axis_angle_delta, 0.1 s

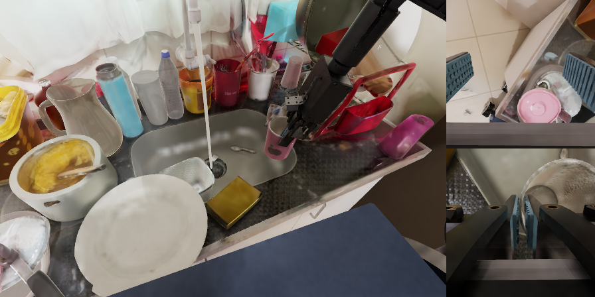R 409 -304 191, 15 16 -97, 90 -42 7, 5. L 351 501 303, 30 1 -95, 62 -76 19, 84. Base. Head -19 47. Camera 102 -22 573, 63 -24 -74, -32 -95 3

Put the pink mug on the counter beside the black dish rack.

right position: -2.1 -4.1 2.2; rotation: 0.33 -0.93 0.14 0.2; gripper: 0.0
left position: 0.0 0.0 0.0
base: 0.0 0.0 0.0
